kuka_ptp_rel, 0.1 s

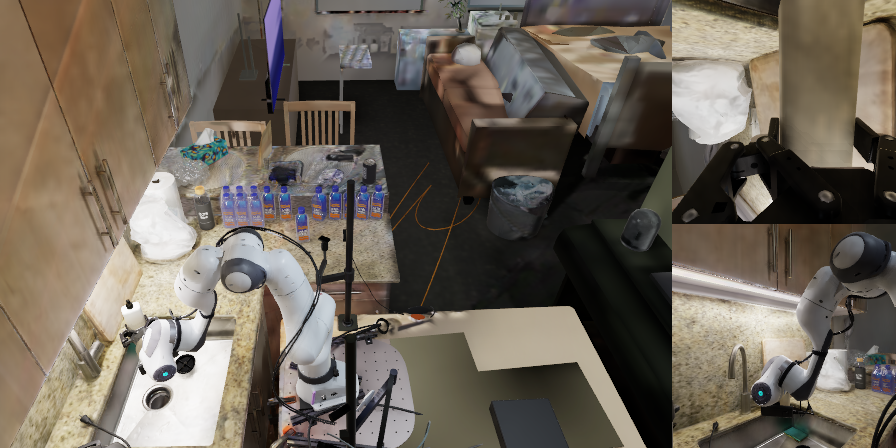R joints -22 20 20 -129 -114 115 148, 618 -205 278, 49 -83 -25, 86 51 -1, 62. Camera 17 964 1626, -7 -77 -63, -100 10 0

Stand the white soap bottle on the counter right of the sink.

PTP_REL {A1 -0.52, A2 0.14, A3 -0.57, A4 0.31, A5 0.41, A6 -0.07, A7 -0.06}
GRIP(21.9)
